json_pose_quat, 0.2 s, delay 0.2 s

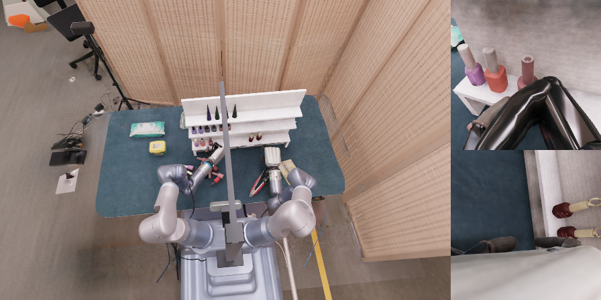R 438 -209 110, 52 50 -69, 82 -7 56, 22, tips -11 94 114, -30 115 140, -36 77 107, -45 70 82, -59 66 70. L 502 71 96, 81 34 -49, 38 -93 -1, 34, tips 0 90 118, 17 120 146, 21 79 91, 37 76 80, 50 77 62. Camera -143 14 1289, 46 -1 -89, -4 -100 0
{"right": {"position": [0.438, -0.209, 0.110], "rotation": [0.027, 0.618, 0.682, 0.390], "gripper": 0.022, "thumb": [-0.011, 0.094, 0.114], "index": [-0.030, 0.115, 0.140], "middle": [-0.036, 0.077, 0.107], "ring": [-0.045, 0.070, 0.082], "little": [-0.059, 0.066, 0.070]}, "left": {"position": [0.502, 0.071, 0.096], "rotation": [0.104, -0.847, -0.163, -0.495], "gripper": 0.034, "thumb": [0.000, 0.090, 0.118], "index": [0.017, 0.120, 0.146], "middle": [0.021, 0.079, 0.091], "ring": [0.037, 0.076, 0.080], "little": [0.050, 0.077, 0.062]}}

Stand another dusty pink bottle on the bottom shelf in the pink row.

{"right": {"gripper": 0.028, "little": [-0.059, 0.066, 0.069]}, "left": {"position": [0.466, 0.083, 0.102], "rotation": [0.102, -0.826, -0.353, -0.427], "gripper": 0.042}}
